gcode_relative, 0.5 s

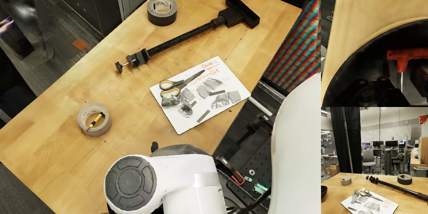R 281 407 19, 0 0 -100, 87 49 0, 27. Camera 220 401 656, 35 -29 -89, -64 -77 0

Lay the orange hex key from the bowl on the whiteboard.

G91 G1 X1.5 Y-0.2 Z-0.6 A0.0 B-0.1 C0.1 S26.2
